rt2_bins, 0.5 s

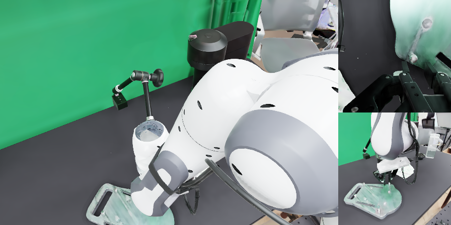R 430 163 36, 0 0 -100, 15 99 0, 26. Camera 79 272 871, 59 -27 -76, -42 -91 0

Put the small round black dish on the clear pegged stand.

0 139 95 166 125 123 109 0
